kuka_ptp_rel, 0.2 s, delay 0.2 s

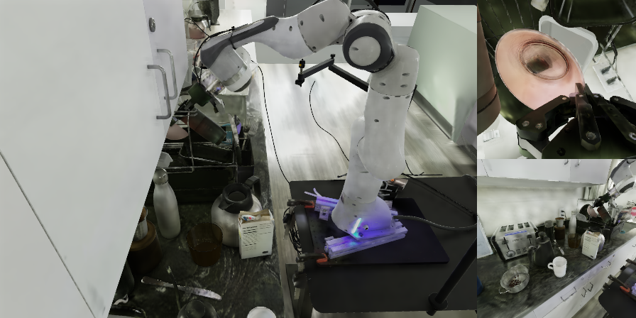R joints -1 3 -21 -122 74 145 -73, 649 -172 413, 73 29 -62, -5 93 37, 4. Camera 424 780 993, -1 -79 -62, -100 1 0

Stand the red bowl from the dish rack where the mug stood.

PTP_REL {A1 -1.15, A2 -4.27, A3 -0.59, A4 -0.51, A5 -3.35, A6 -3.59, A7 4.04}
GRIP(0.0)
